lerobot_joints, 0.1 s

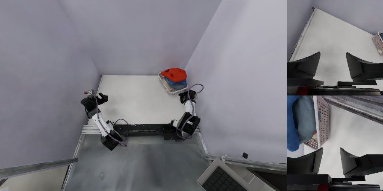R joints -29 71 44 -19 -7 48, 309 -423 124, 67 -23 -71, -74 -34 -58, 57. L joints 42 42 35 -18 40 -6, 255 383 212, 95 -2 -32, 10 -93 36, 88. Camera -178 16 957, 52 -3 -85, -2 -100 3
{"right_j1.pos": -29.0, "right_j2.pos": 70.7, "right_j3.pos": 43.5, "right_j4.pos": -19.1, "right_j5.pos": -6.7, "right_j6.pos": 47.9, "right_grip.pos": 64, "left_j1.pos": 42.2, "left_j2.pos": 41.9, "left_j3.pos": 34.8, "left_j4.pos": -18.0, "left_j5.pos": 40.3, "left_j6.pos": -5.8, "left_grip.pos": 100}

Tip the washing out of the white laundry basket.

{"right_j1.pos": -31.0, "right_j2.pos": 72.3, "right_j3.pos": 46.2, "right_j4.pos": -17.3, "right_j5.pos": -7.4, "right_j6.pos": 50.7, "right_grip.pos": 64, "left_j1.pos": 42.1, "left_j2.pos": 41.4, "left_j3.pos": 36.3, "left_j4.pos": -16.9, "left_j5.pos": 41.6, "left_j6.pos": -5.1, "left_grip.pos": 100}
